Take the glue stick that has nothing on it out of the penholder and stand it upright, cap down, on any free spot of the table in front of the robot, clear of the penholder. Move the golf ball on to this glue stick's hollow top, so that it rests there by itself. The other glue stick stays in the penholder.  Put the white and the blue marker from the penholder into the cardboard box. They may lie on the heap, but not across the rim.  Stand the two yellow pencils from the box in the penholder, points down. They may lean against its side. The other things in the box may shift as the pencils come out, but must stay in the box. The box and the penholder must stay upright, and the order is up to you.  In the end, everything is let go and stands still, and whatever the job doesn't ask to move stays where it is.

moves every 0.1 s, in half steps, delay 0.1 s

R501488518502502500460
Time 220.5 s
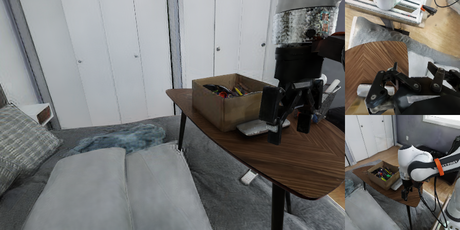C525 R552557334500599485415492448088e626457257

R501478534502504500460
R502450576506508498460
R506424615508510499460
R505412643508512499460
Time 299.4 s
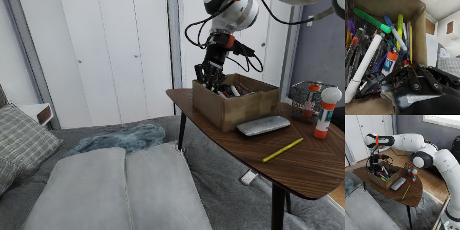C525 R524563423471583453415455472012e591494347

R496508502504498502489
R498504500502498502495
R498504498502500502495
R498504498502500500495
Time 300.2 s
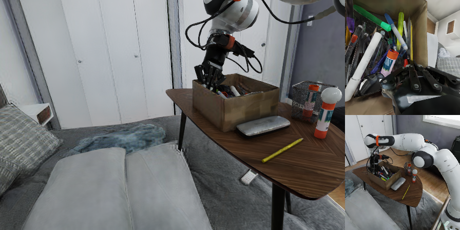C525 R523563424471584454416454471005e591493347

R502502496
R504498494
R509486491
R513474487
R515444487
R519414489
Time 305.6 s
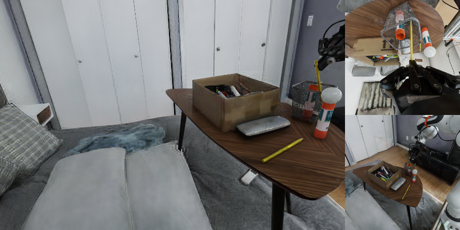C525 R598538396430568479527498404005e620455300

R494556506
R494544506
R494536506
R493526508
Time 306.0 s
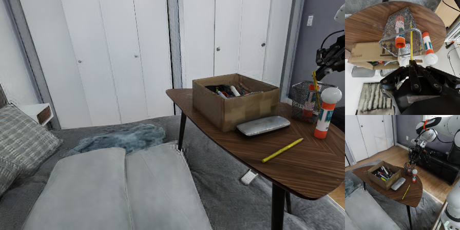C525 R598544396429568479527498404005e620455302

R493520508
R493516508
R493516508
R493516508504502500514
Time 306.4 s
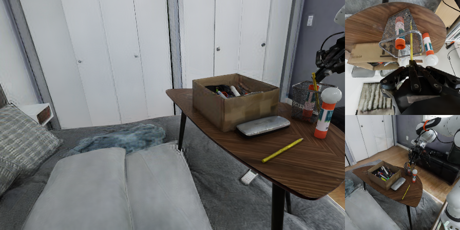C525 R598545396429568479527498404005e620455302

R494514504504502500512
R498510502502500500512
R500506500
hold
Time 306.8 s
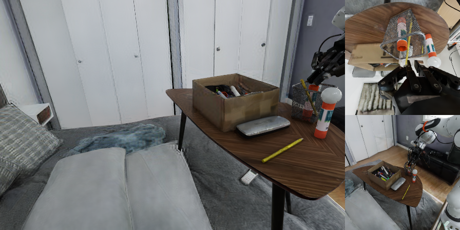C525 R597547397429568480527500404018e620455302

R504498500
hold
hold
hold
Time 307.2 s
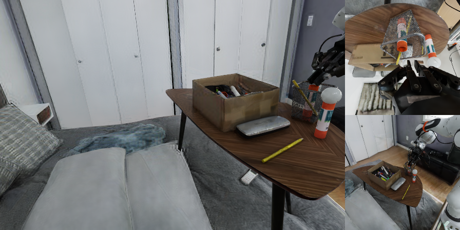C525 R598547397429568481526500404018e620455302

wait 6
R508490503
R516482505
R524466502500500496500
R530450498503498492500
R489446463512492467500
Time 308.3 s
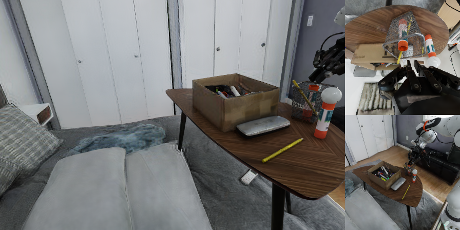C525 R599545398429569482526501403018e620455301

R449446430522486441500
R405446403530484422500
R378446383539486413500
R381460375543486409500
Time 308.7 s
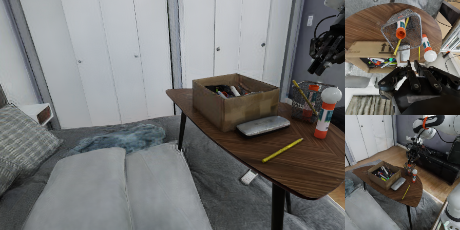C525 R592538392450585483535502406018e618453287

R397476376547488409500
R416510387544490417506
R427536402540492427506
R438572415535494438505
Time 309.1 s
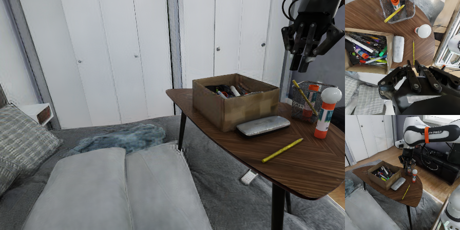C525 R571533374492600499546503411021e614455262

R443596428530496446500
R449614434528496450500
R448624438528496452500
R446624442527494454500
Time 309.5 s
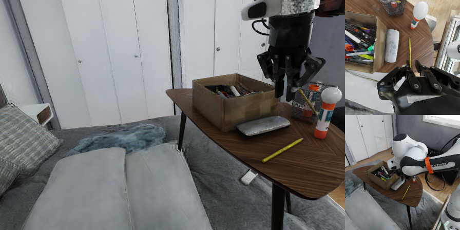C525 R559546361519597512551501414024e611457254

R442622446525494458500
R451598462518496467500
R462574477514498475500e450494546
R480544501509500487500e461496533
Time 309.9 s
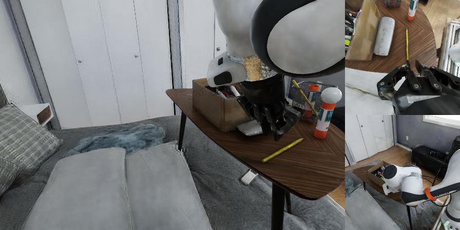C525 R551563350538590523554499416024e605457256

R489520515507502492500
R493504520506502496500
R495498520506502498500
R495498516506502498500
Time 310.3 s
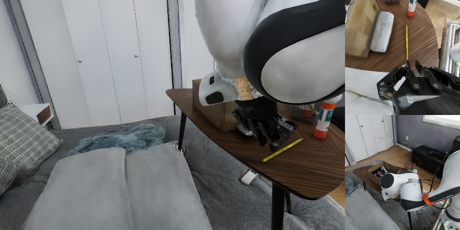C525 R550567349541588524554498416024e602457258

R495498516506500496500
R495500512
R495502508
R498502504
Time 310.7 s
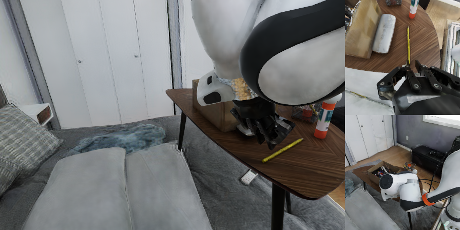C525 R549567350542587526554499416024e601457259

hold
hold
hold
hold
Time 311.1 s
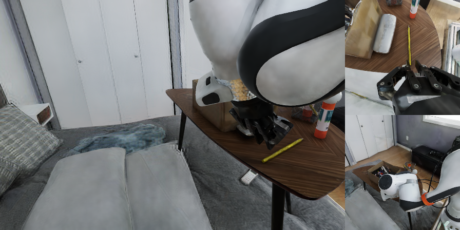C525 R549567351542587527554499416024e601457260

hold
R506506502
R512514505
R525534512
R537552517
R539556515
R533552510
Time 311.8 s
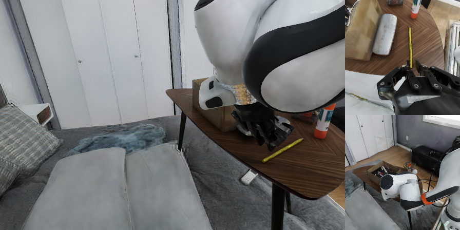C525 R552571353542587527554500416024e600456261

R526544506
R520536503
R516528503
R514522501
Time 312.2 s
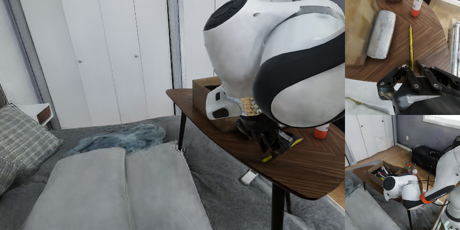C525 R555576355542587526554499416024e599456265

R510514499
R510510499
R508506499
R508506499
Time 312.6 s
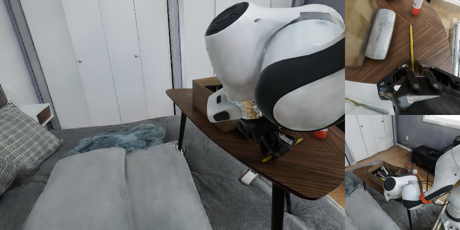C525 R555578355542587526554499416024e599456266

R508506499500500500476
R508506499500500500476
R508506499500500500479
R506504498502500500489
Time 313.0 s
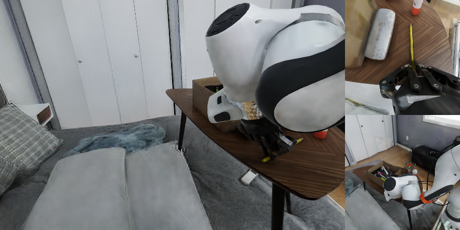C525 R555578355542587526554499416008e599456266

R506502498502500500495
R506502498502500500495
R506502498500500500495
R504502498
R504502496
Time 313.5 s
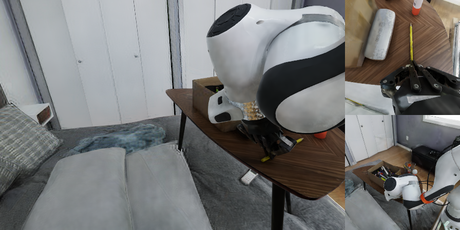C525 R556578355542587527554500416006e599456265

R504502496
R504502496
R504492496
R504484496
R498448500498504506495
R492412503495506514495
R483364509490510525495
R475330512488512533495
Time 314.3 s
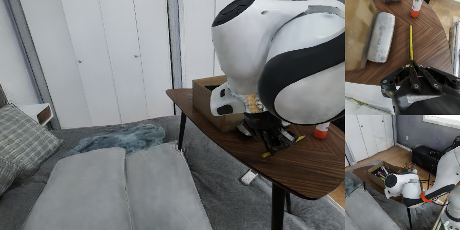C525 R556574356539589525552502414006e600456262

R471310512487512541495
R471308510485512545495
R477316510483512545495e554502478
R481326513481512545495e548496498
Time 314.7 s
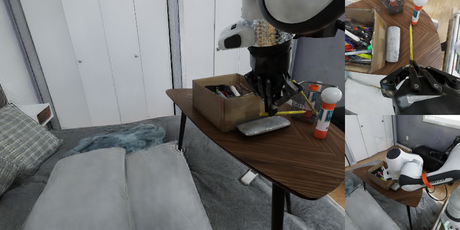C525 R554550361523595520543509410006e607458254

R492342523478512549495
R501354534476512550495
R520366552474512556495
R535374565473514560495
